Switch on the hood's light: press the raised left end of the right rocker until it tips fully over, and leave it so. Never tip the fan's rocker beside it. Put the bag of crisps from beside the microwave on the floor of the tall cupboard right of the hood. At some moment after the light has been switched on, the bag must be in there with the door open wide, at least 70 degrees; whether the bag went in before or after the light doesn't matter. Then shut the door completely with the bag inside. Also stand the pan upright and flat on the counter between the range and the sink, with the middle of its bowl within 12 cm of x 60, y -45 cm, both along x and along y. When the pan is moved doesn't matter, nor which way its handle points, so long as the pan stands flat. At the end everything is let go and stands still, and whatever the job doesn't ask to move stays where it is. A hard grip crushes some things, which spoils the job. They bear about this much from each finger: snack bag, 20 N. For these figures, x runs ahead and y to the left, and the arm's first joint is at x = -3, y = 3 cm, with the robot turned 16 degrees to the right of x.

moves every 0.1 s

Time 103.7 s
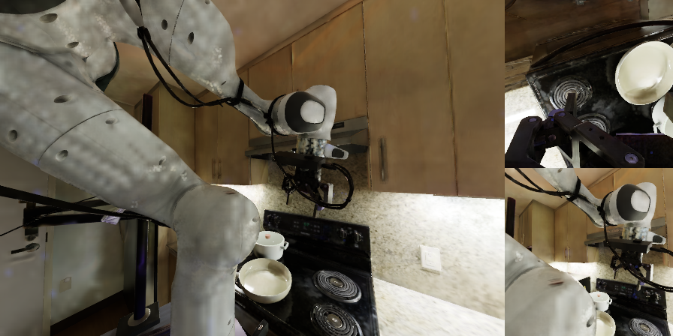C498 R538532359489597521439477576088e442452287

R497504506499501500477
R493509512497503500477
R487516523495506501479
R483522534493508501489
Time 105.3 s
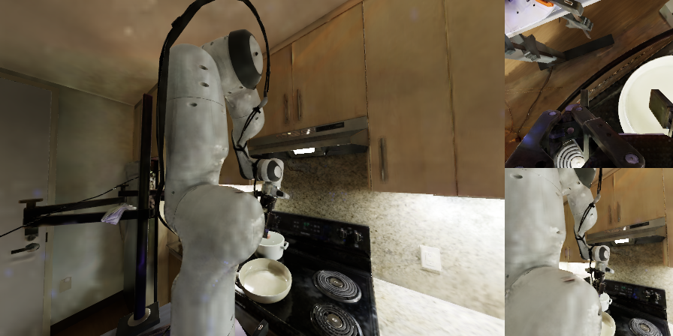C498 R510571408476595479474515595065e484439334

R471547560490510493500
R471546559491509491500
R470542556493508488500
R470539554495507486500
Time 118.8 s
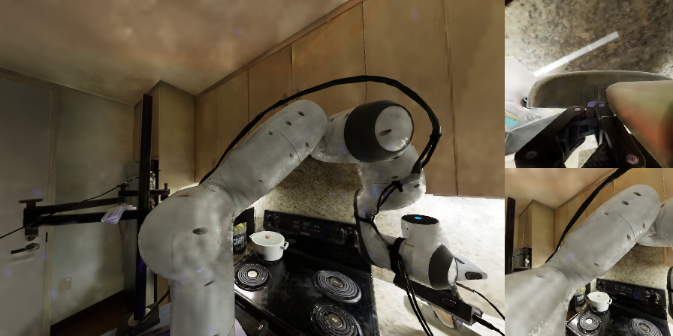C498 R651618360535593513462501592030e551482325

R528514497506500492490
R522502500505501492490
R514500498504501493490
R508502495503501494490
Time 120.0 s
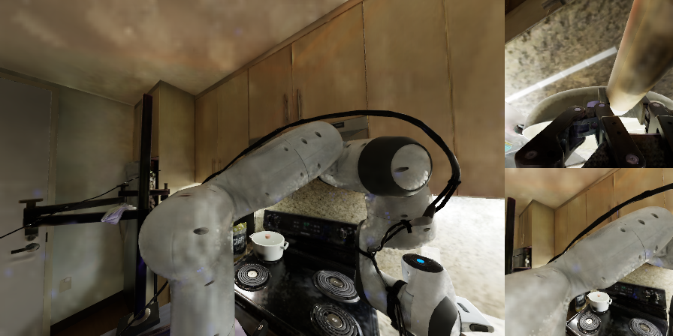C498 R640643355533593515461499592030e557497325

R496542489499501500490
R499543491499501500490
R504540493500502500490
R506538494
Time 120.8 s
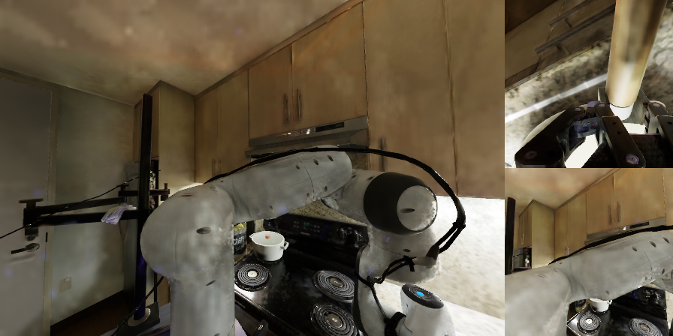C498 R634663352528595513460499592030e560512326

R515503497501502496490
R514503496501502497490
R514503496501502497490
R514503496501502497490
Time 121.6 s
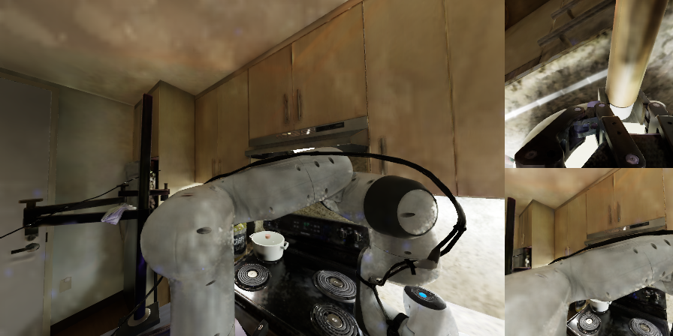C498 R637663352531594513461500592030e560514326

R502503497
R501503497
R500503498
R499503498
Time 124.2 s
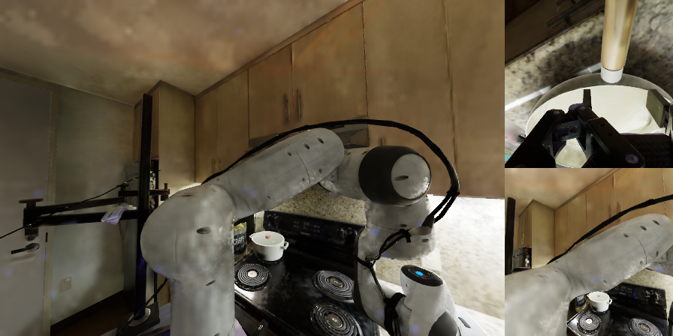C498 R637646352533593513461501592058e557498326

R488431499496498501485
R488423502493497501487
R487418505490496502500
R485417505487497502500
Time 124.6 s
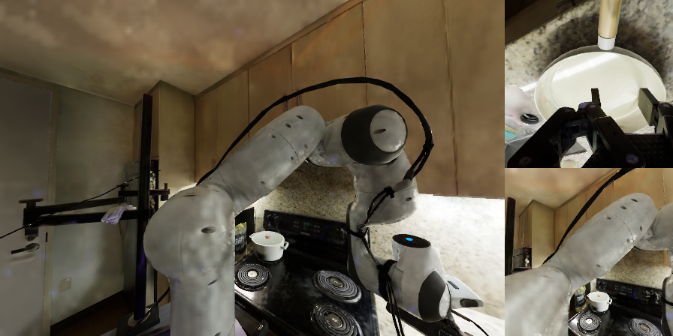C498 R637625354535593510458506590044e550481329

R485416505486498502500
R485417504487498503500
R485418504488498504500
R487419502492498505500
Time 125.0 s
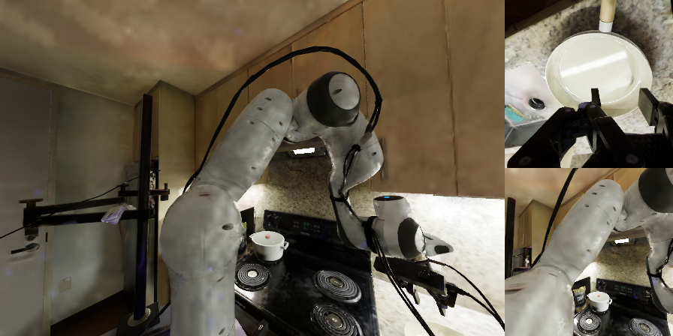C498 R634601358533594500454515588044e536463334

R489419500495498505500
R491420502500496505500
R493421506503494505500
R496422510507493503500
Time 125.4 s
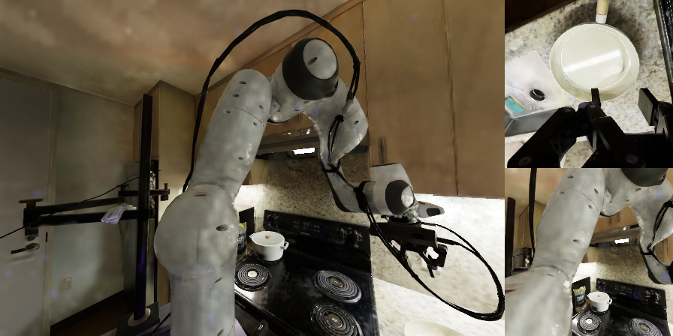C498 R633577361529596502451513586044e523451330

R500422513510492501500
R504424517513492499500
R507425520514491496500
R511426524515490493500
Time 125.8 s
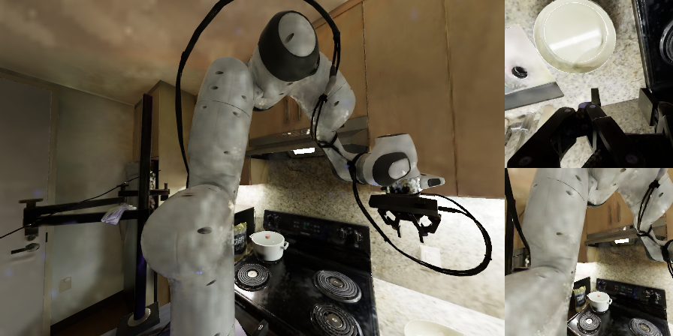C498 R633554368531593519445502584044e512444326

R515427527516490491500
R519429529516490488500
R521431531516490486500
R524434531515490484500
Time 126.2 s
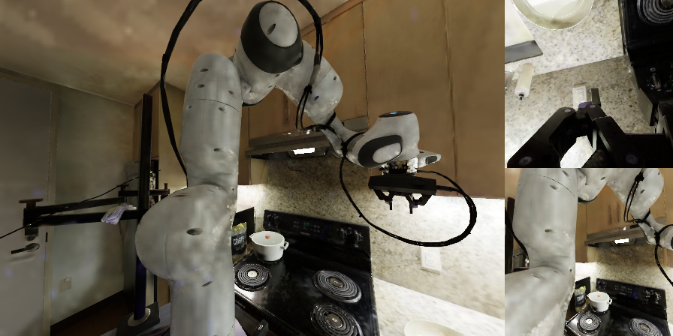C498 R636533377539584538437494578044e504441325

R526435532515490483500
R529436532514491481500
R530436532514491480500
R531435536514492479500
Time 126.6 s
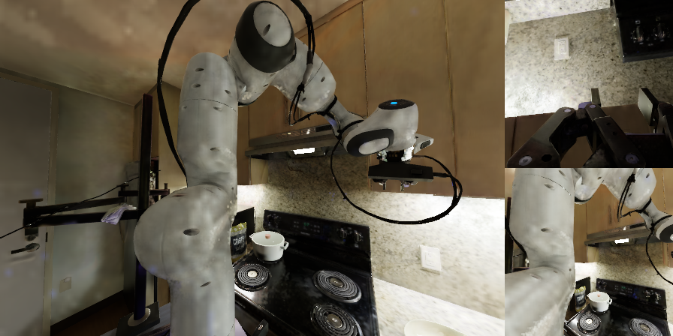C498 R641515388549569554429494571044e501440326

R531433540514493479500
R530434547512497481500
R530437553512499483500
R532458546508500489500
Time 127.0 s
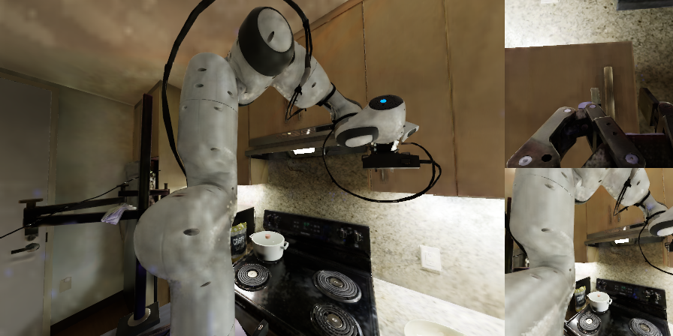C498 R644497401557552564426499567044e502441327

R534478537505500493500
R538494527503501496500
R541500521502501498500
R538502517e537517510
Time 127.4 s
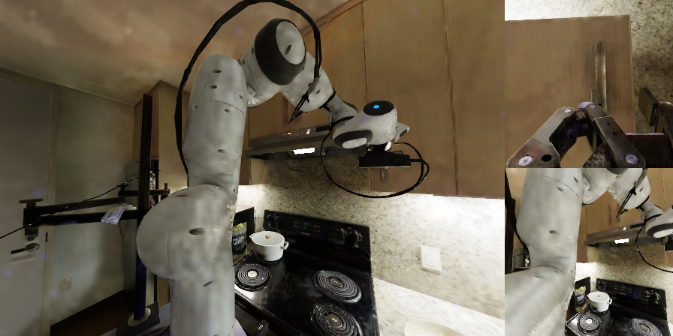C498 R649495410558549565426500567044e507443329

R535501515e532516510
R528498510
R523496506
R520494502
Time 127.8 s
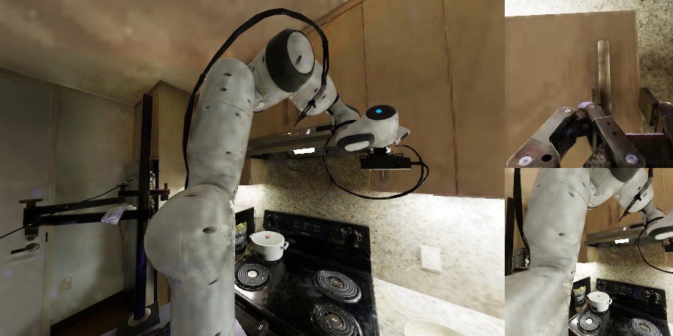C498 R652496413558548566425499566044e512445331

R518494500
R518495500
R517496500
R515497501
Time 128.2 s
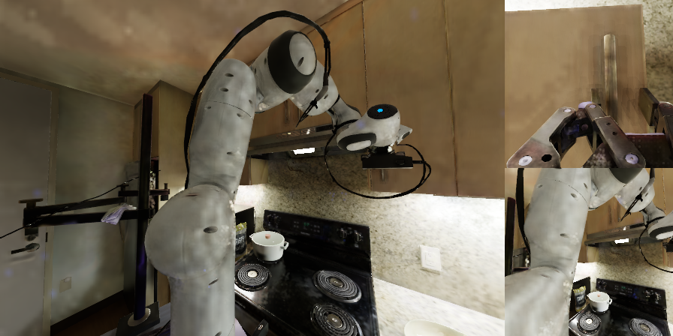C498 R655495412559548565426500567044e513445331

R511499501
R506499501
R502499501
hold
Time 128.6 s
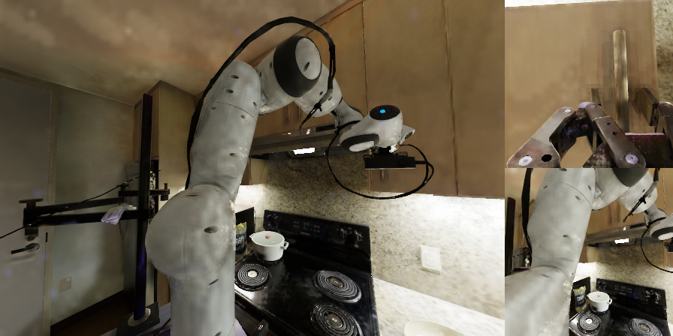C498 R657495413559547565426500568044e515447331

R498499499
R498499499
R498500499
R498500499
R498500499
R498500499
R498500499
R498500499
R498500499
R498500499
R498500499
R498500499
R498500499
R498501499
R498501499
R498501499
R498501499
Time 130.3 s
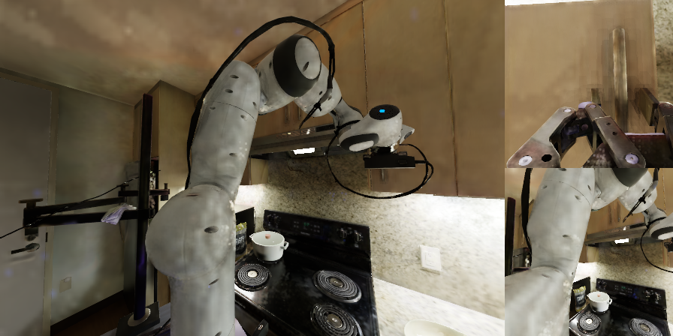C498 R657495413560547565426500568044e515447331

hold
hold
hold
hold
hold
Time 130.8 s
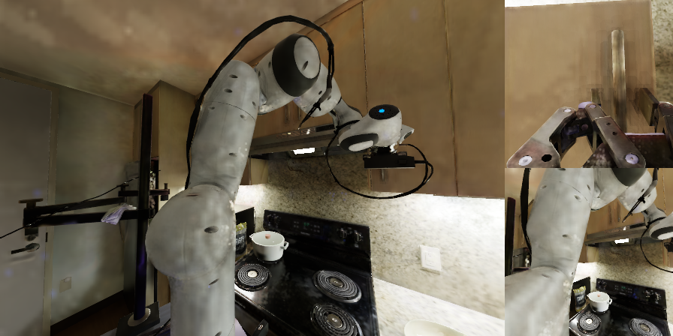C498 R657495413560547565426500568044e515446331

R501500500500500500460
R501500500500500500460
R500500500500500500460
R500500500500500500467
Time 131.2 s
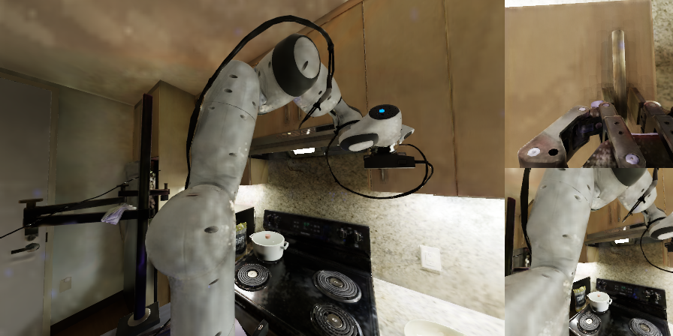C498 R657495413560547565426500568019e515446331

R500500500500500500476
R500500500500500500486
R500500500500500500487
R500500500500500500487
R500500500500500500487
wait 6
R498500496
R496500492500498500490
R493500485500496500490
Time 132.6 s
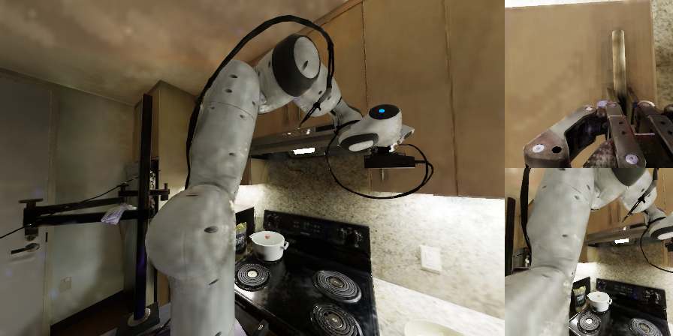C498 R657495412559547565426500567013e514446331

R490500478500495500490
R485500462501491500490
R482500448501489499490
R483500436501487499490
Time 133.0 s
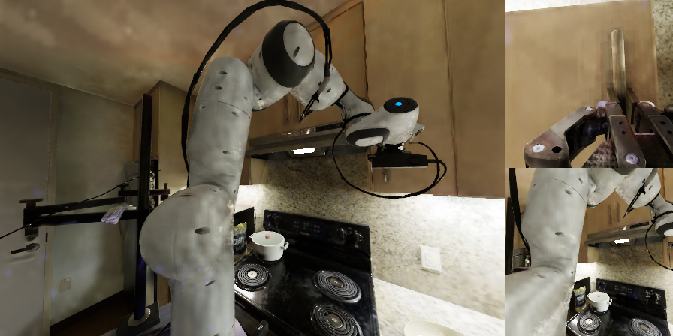C498 R653495404552548571420499560013e511444328

R487500428500487499490
R495500425500488499490
R502500426500488498490
R510500430501487498490
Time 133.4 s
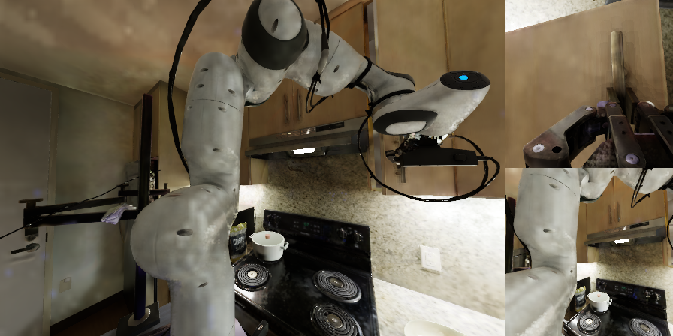C498 R650495384542548577413498549013e508442322

R517500433500487497490
R524499439500485498490
R529499444500483498490
R536499448501482498490
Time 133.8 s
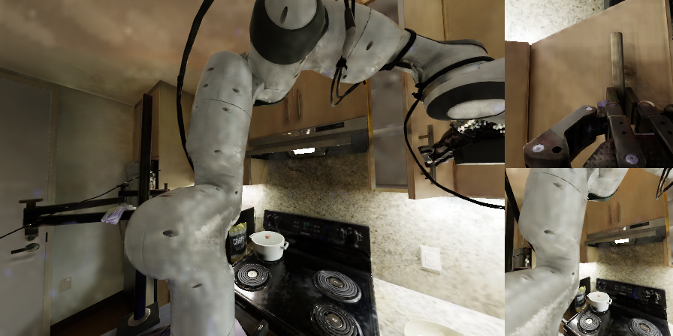C498 R654495365532548581407498538013e515446316

R542499448501482498490
R546499452501485498490
R550499456501487497490
R545499465501490497490
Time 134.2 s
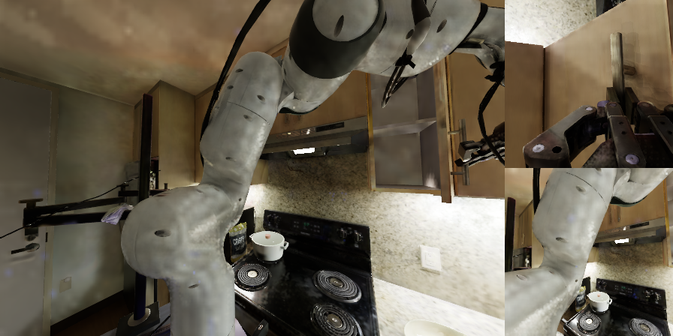C498 R663495353520548585403498524013e530455309

R540499473501493498490
R531499483501496498490
R524499490501497498490
R518499495
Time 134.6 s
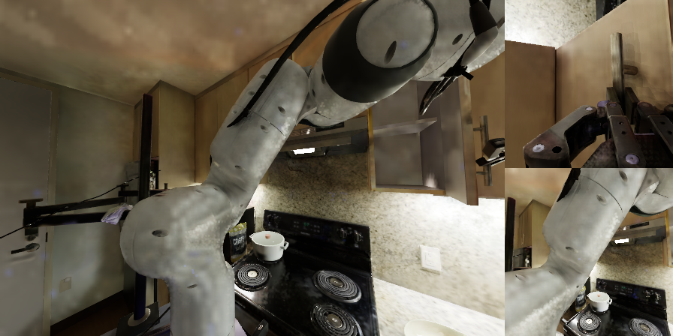C498 R668495348516548586402498519013e539464305

R515499497
R513499498
R512499499
R511499500
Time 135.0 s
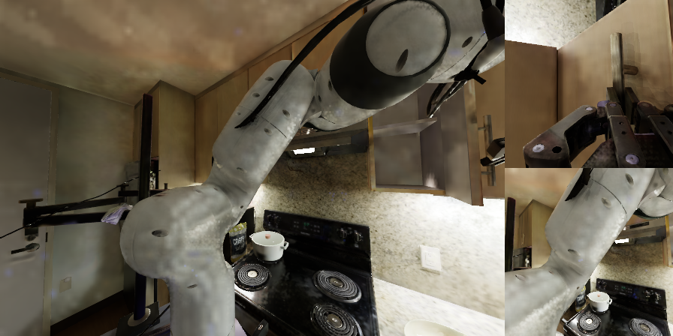C498 R669495347515548586402498518013e540466305

R510499501
R509499501
R509499502
R508499502
